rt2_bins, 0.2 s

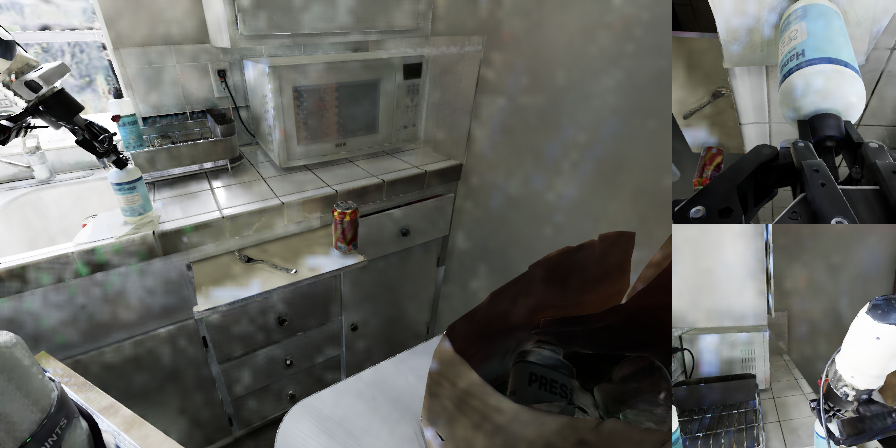R 399 363 347, 41 -29 -86, 58 82 0, 27. Camera 1 -410 576, 76 42 -50, 47 -88 -3

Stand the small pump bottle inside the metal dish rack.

0 132 126 144 128 128 144 254
